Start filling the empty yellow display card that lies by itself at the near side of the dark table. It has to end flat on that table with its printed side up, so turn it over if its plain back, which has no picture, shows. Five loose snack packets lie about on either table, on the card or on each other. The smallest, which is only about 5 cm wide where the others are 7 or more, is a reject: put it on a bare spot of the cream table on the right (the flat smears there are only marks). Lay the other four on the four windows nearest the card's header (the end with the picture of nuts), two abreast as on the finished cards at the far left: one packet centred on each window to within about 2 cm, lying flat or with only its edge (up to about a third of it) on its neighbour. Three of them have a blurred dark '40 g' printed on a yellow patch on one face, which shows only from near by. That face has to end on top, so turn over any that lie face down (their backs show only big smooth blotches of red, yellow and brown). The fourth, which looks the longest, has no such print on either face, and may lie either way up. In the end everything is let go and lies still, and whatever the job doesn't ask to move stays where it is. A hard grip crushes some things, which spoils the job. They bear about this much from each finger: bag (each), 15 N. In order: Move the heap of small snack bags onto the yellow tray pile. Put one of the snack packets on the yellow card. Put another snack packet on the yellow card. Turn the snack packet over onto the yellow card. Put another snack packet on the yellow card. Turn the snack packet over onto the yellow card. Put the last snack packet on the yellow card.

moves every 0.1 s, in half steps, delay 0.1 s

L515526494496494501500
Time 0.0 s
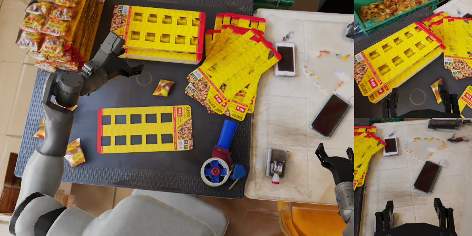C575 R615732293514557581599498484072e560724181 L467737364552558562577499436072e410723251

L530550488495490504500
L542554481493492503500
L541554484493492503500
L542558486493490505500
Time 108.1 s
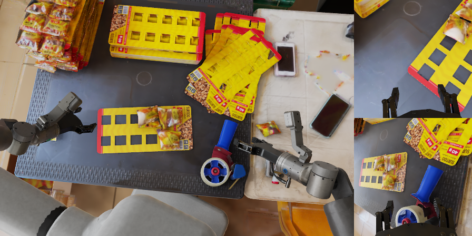C575 R555746300445566551582554518072e609681190 L425768324545577545573498431071e380639280

R539496491506504489500 L451502491497486503500
R555494491511504483500 L438500494497478503500
R568496488513506478500 L423502489496476506500
R540498493508504486500 L452500493499486503500
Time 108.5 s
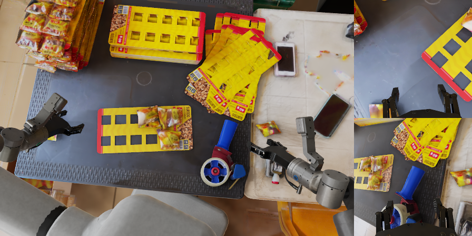C575 R565745298455568558588543519072e610676185 L413768323537579550582498442071e381636280

R539498491506504487500 L452500493499484503500
R555496491510504481500 L437500492497478503500
R569496490512506476500e498480467 L424500491495476504500
R540498493508504486500e496492478 L453500495499486503500
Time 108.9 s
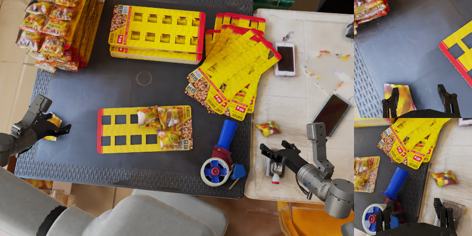C575 R576744297465569564593530519072e610672180 L402769321528580553589498455071e382635280

R539500491506504487500 L455506496499486503500
R556498489510504481500 L442512495497480503500
R565496490510504481500 L438512494497478503500
R539500491506504487500 L460508496501486502500
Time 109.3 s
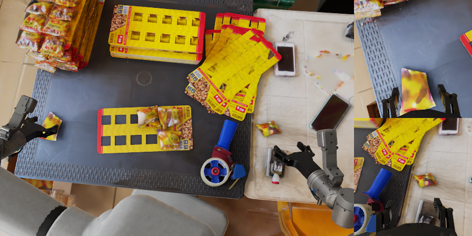C575 R586743295475568569597517518072e610668175 L390770320519582554594500467071e381635280

R534500493505504490500 L485502500
R531500492505502490500
R533502491505502490500
R528502494505502490500
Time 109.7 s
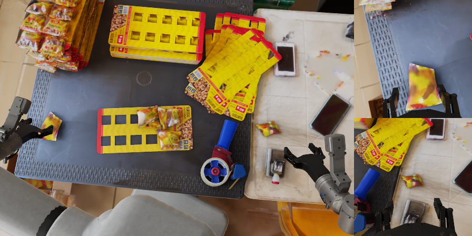C575 R593742294481566573598509517072e609665173 L387771319517582555595500470071e381636280

R524504495503502492500
R517502495502502495500
R517502495
R517502495502502495500
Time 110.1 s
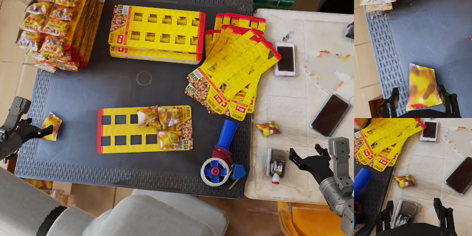C575 R597742294485565575599504516072e609664171 L387771319517582555596500470071e381636280

R518502497502502493500 Le494500491
R513504495 Le494500490
R507502497
R506502498
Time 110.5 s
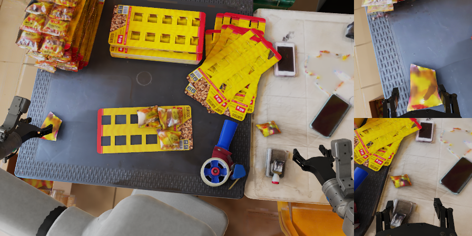C575 R599742293488564575599501516072e609663171 L387771320517581556596501471071e380636279

R504502499
hold
hold
hold
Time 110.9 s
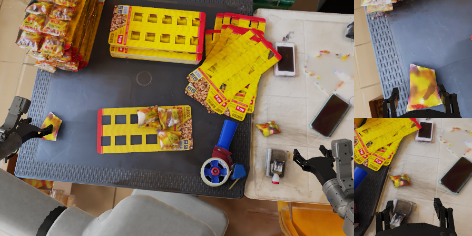C575 R599742293488565575599501515072e609663171 L387771320517581556596500471071e380636279

hold
hold
hold
L507504506
L513508512
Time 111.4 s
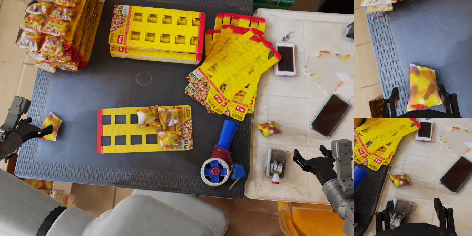C575 R600742293488565575599501515072e609663171 L387771319516582555596501471071e380636279

L513518512
L507526508
L501530504
L500526504
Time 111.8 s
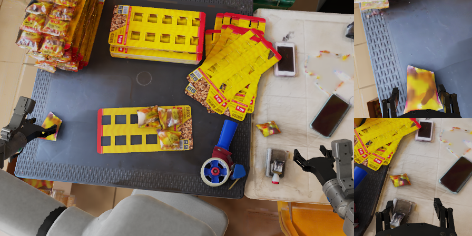C575 R600742293488565575599501515072e609663171 L389775321517582555596500471071e379640278

L499522503
L501514502
L500512500
L499512503
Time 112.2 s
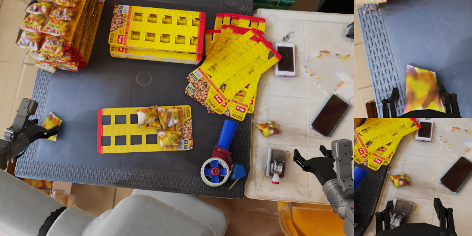C575 R600742293488565575599501515072e609663171 L389779321517582555596500471071e378644278

L499514503
L499514503
L500514500
L500508500500500500495
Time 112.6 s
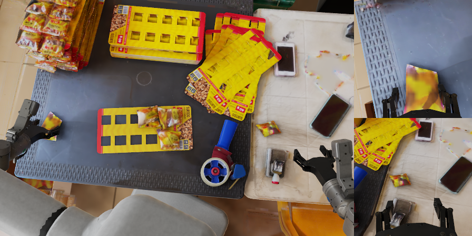C575 R600742293488565575599501515072e609663171 L389782321517582555596500471071e377647278

L501502502500500500495
L499498503500500500492
L499498503500500500492
L499500503500500500492
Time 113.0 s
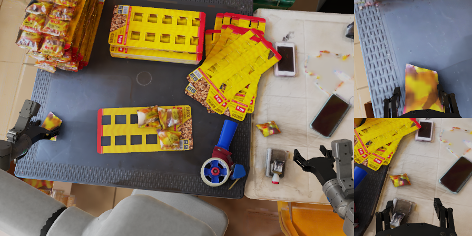C575 R600742293488565575599501515072e609663171 L389783321517582555596500471064e377648278

L499498503500500500492
L498498501500500500492
L498500501500500500492
L500500500500500500492
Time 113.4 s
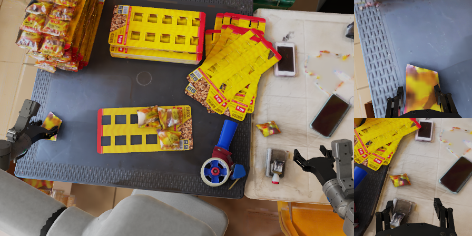C575 R600742293488565575599501515072e609663171 L389783321517582555596500470053e377648278

L500500500500500500492
L500500500500500500492
L500500500500500500492
L500500500500500500495
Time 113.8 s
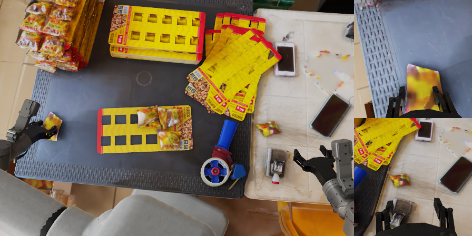C575 R600742293488565575599501515072e609663171 L389783321517582555596500470048e377648278

L500500500500500500495
L500500500500500500506
hold
hold
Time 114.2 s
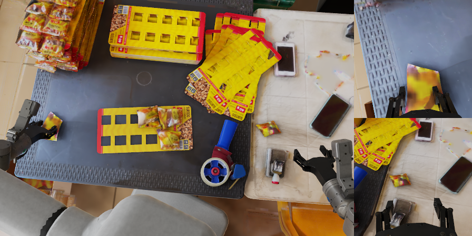C575 R600742293488565575599501515072e609663171 L389783321517582555596500470048e377647278

hold
L502486499
L502472499
L502450499
L504434499
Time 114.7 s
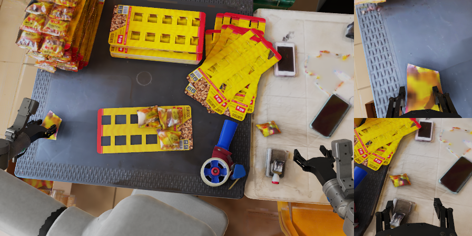C575 R600742293488565575599501515072e609663171 L389779321517582555596500471048e378644278

L530446495500496500500
L557466493502492499500
L559480492501492497500
L560488494504494499500
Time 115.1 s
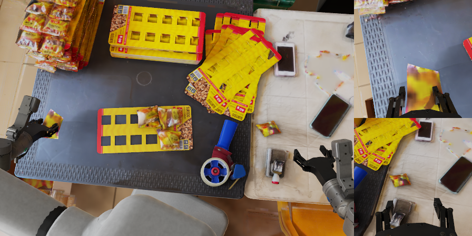C575 R600742293488565575599501515072e609663171 L395770320514582556597501475048e380635279

L567496495504492499500
L583500491503490497500
L556498495503494497500
L555498493503496497500
